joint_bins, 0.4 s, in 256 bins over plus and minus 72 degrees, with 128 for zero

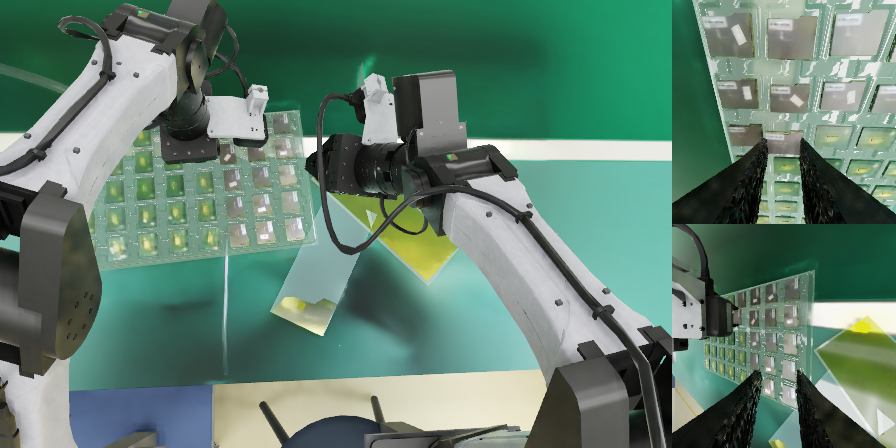R joints 11 98 62 -25 -30 19, 376 -72 86, 32 56 -76, 10 -82 -57, 32. L joints -18 131 107 -64 2 66, 425 92 25, 1 -4 -100, -99 -10 -1, 29. Camera 131 -2 712, 26 -13 -96, -4 -99 12

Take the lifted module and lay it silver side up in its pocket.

128 128 128 128 128 128 85 128 128 128 128 128 127 62
